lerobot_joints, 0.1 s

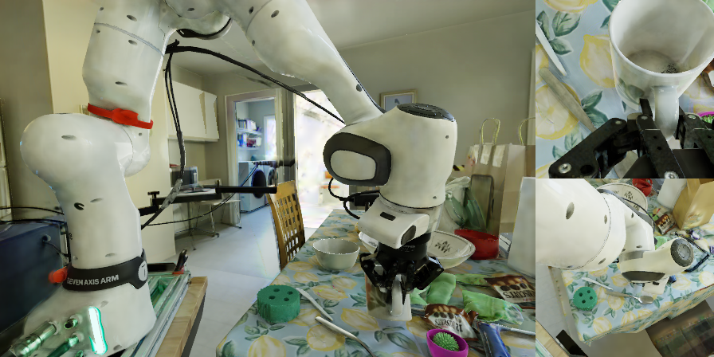R joints 1 19 -9 -131 41 145 62, 522 -31 89, 8 31 -95, 97 -25 0, 17. Camera 264 -482 355, 6 99 -8, 100 -7 -4
{"j1.pos": 0.6, "j2.pos": 18.8, "j3.pos": -8.9, "j4.pos": -131.3, "j5.pos": 41.1, "j6.pos": 144.6, "j7.pos": 61.7, "grip.pos": 21}

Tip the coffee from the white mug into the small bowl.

{"j1.pos": 11.3, "j2.pos": 15.0, "j3.pos": -15.7, "j4.pos": -133.1, "j5.pos": 19.1, "j6.pos": 146.8, "j7.pos": 85.3, "grip.pos": 0}
